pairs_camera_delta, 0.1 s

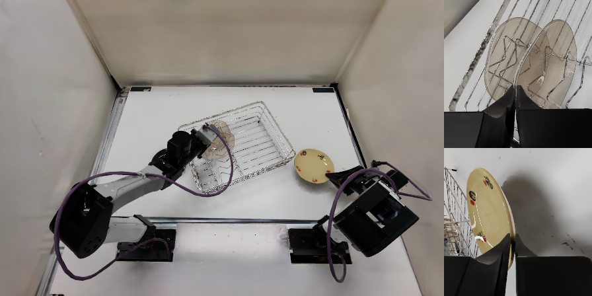R 426 107 855, -20 -38 90, 51 75 43, 4. L -64 -36 844, 51 -52 69, 71 70 1, 3. Camera 855, -1 -51 -86

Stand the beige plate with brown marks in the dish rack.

R: position x=-2 y=-1 z=+0 rotation rx=+0.4 ry=-0.7 rz=+0.1 grip=-4 | L: grip=-3
